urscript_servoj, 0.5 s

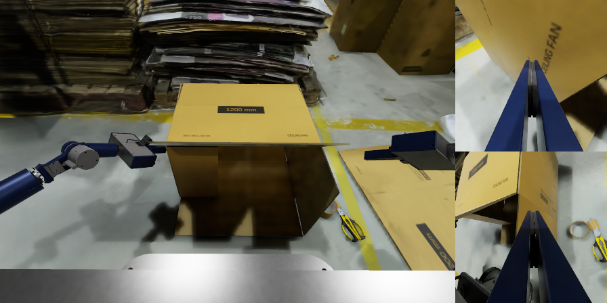R joints -79 63 133 -107 65 113 -2, 533 -423 433, 52 49 -70, 5 -83 -55, 0. L joints -115 -60 136 -85 -51 33 17, 676 251 297, 57 -55 -61, -70 -72 0, 0. Torso joints 11. Base. Camera 117 1 924, 66 0 -75, 0 -100 0
servoj([-1.3745, 1.1065, 2.3127, -1.8708, 1.1358, 1.9767, -0.0275]) # right
rq_move(255) # right
servoj([-2.0015, -1.0528, 2.3654, -1.4815, -0.8952, 0.5776, 0.2945]) # left
rq_move(255) # left
set_torso([0.011])
set_base([0.000, 0.000, 0.0000])

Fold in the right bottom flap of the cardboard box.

servoj([-1.6551, 1.1433, 2.2420, -1.9915, 1.1033, 1.6202, -0.5408]) # right
